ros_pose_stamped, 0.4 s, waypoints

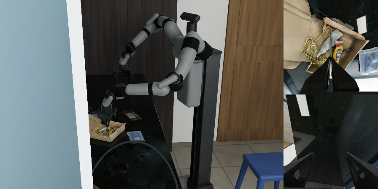R 291 -381 128, -3 0 -100, 100 0 -3, 90. L 536 94 51, -4 -13 -99, -93 36 0, 4. Camera 935 1691 827, -33 -88 -34, -94 35 0
right_pose: {position: {x: 0.2915, y: -0.3810, z: 0.1284}, orientation: {x: -0.708, y: -0.706, z: 0.009, w: 0.010}}
right_gripper: {position: 0.0896}
left_pose: {position: {x: 0.5358, y: 0.0938, z: 0.0515}, orientation: {x: 0.563, y: -0.824, z: 0.040, w: 0.054}}
left_gripper: {position: 0.0044}

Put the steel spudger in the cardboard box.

right_pose: {position: {x: 0.2917, y: -0.3816, z: 0.1279}, orientation: {x: -0.711, y: -0.704, z: 0.008, w: 0.008}}
right_gripper: {position: 0.0894}
left_pose: {position: {x: 0.5341, y: 0.0943, z: 0.0359}, orientation: {x: 0.563, y: -0.824, z: 0.037, w: 0.060}}
left_gripper: {position: 0.0149}
